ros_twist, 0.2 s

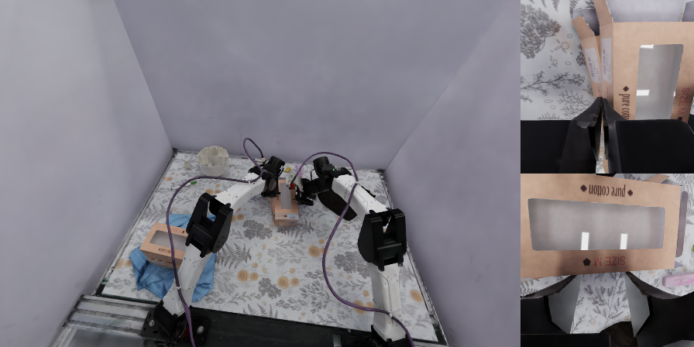R 499 -71 62, 13 63 -76, 97 9 24, 54. L 501 44 55, 53 -13 -84, 5 -98 19, 1. Camera -42 64 805, 66 4 -75, 10 -99 3

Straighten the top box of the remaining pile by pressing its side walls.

right_twist: {linear: {x: 0.000, y: 0.007, z: 0.004}, angular: {x: 0.01, y: 0.00, z: 0.02}}
right_gripper: {position: 0.054}
left_twist: {linear: {x: 0.001, y: 0.009, z: 0.001}, angular: {x: 0.03, y: 0.00, z: 0.03}}
left_gripper: {position: 0.002}
